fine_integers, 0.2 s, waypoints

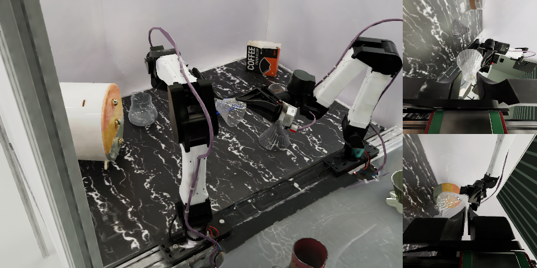R 186 29 250, 0 98 18, -8 -18 98, 5. L 229 96 253, -4 -85 -53, -17 -52 84, 36. Camera -616 690 938, 66 -43 -62, -54 -84 0
18642,2930,24982,-767,19784,23661,537,22920,9554,25307,21202,-2092,584,3557

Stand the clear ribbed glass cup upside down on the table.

18642,2929,24982,-768,19784,23661,0,22920,9554,25306,21181,-2112,564,0
